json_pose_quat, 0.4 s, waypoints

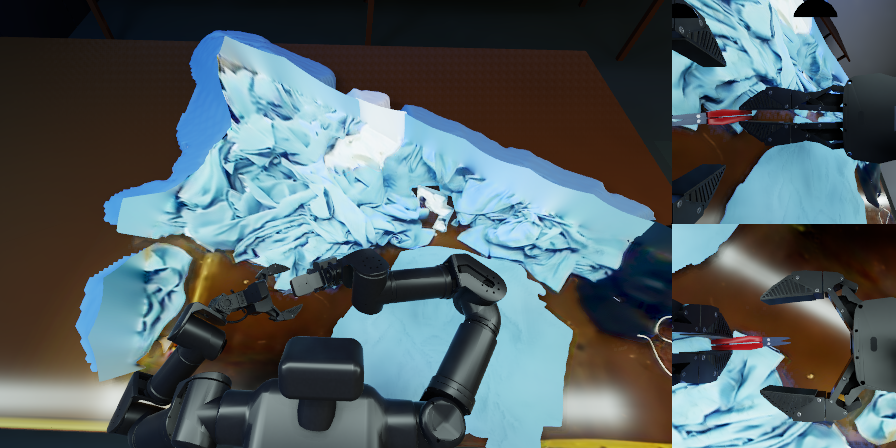R 404 49 154, 26 36 -90, 84 37 39, 15. L 391 89 146, 53 -70 -47, -84 -38 -39, 108. Camera -99 -34 1185, 57 1 -82, 3 -100 1
{"right": {"position": [0.404, 0.049, 0.154], "rotation": [0.014, 0.511, 0.829, 0.228], "gripper": 0.015}, "left": {"position": [0.391, 0.089, 0.146], "rotation": [0.119, 0.663, -0.546, 0.498], "gripper": 0.108}}

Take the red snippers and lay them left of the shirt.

{"right": {"gripper": 0.000}, "left": {"position": [0.390, 0.088, 0.144], "rotation": [0.119, 0.661, -0.550, 0.496]}}
